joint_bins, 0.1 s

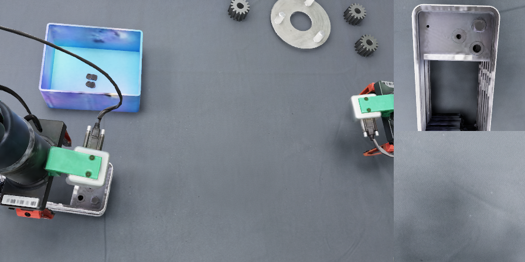R joints 21 128 -62 -16 -71 -22, 372 -252 64, -1 19 -98, 100 -2 -1, 93. L joints -29 113 -43 8 76 33, 292 289 139, -4 -19 -98, -98 21 0, 93. Camera 163 197 696, 31 -19 -93, -9 -98 17

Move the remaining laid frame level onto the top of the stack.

128 128 128 128 128 128 255 129 128 128 128 128 128 255
